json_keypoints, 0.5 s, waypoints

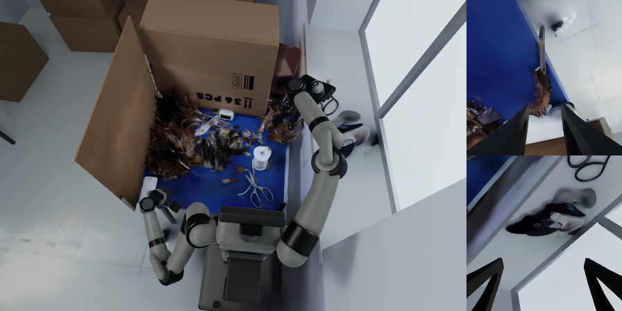R 512 -263 520, 12 -38 -92, 70 -63 35, 89. L 223 425 56, 13 20 -97, -87 49 -1, 36. Camera -194 48 1392, 46 2 -89, 7 -100 1
{"right": {"points": [497.9, -217.8, 630.5, 473.8, -228.7, 501.3, 550.0, -297.4, 539.2]}, "left": {"points": [207.3, 401.2, 172.3, 198.5, 438.9, 55.3, 247.0, 411.9, 56.2]}}

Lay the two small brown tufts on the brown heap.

{"right": {"points": [497.7, -217.8, 630.4, 473.7, -228.8, 501.2, 550.0, -297.4, 539.2]}, "left": {"points": [210.2, 404.9, 133.3, 201.3, 444.6, 16.9, 249.0, 415.2, 16.8]}}
